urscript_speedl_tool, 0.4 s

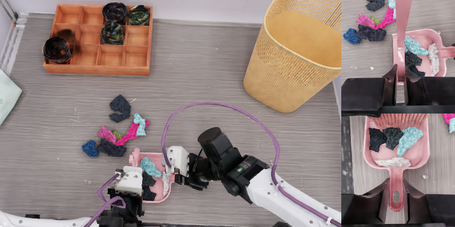R 38 800 162, -73 68 5, 7 1 100, 25. L -88 783 140, 8 48 87, 99 3 -11, 10. Camera 863, 1 92 40, 100 -2 0

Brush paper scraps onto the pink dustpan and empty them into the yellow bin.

speedl(in_tool([0.051, 0.005, -0.009, 0.06, 0.51, -0.12]), a=5) # right
rq_move(255) # right
speedl(in_tool([0.175, -0.042, 0.045, -0.46, -0.05, 0.04]), a=5) # left
rq_move(255) # left
